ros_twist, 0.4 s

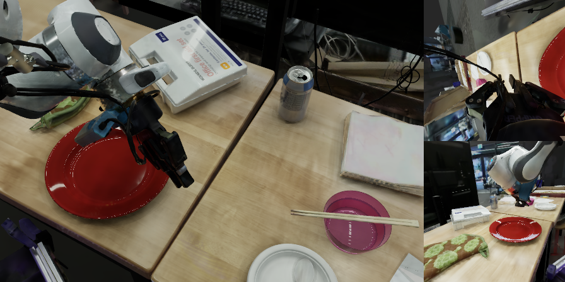R 355 94 103, 8 -75 -66, -8 66 -75, 27. Camera 142 -252 719, 39 48 -78, 78 -63 0

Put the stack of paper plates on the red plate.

twist: {linear: {x: 0.070, y: -0.130, z: -0.006}, angular: {x: 0.00, y: 0.01, z: -0.23}}
gripper: {position: 0.027}
